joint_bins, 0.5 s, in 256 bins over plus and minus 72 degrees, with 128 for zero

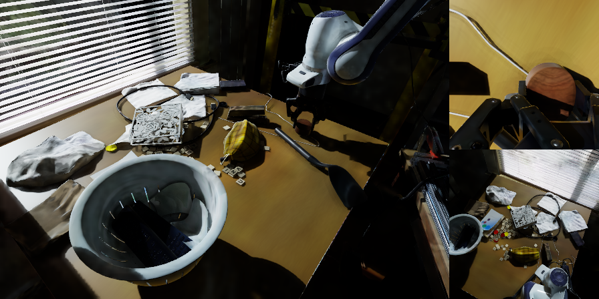R joints -70 28 28 -133 -33 155 -108, 395 -318 21, -1 0 -100, -100 -5 1, 54. Camera 479 465 545, 17 -74 -65, -97 -24 2

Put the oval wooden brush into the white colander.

127 128 128 127 128 129 128 34
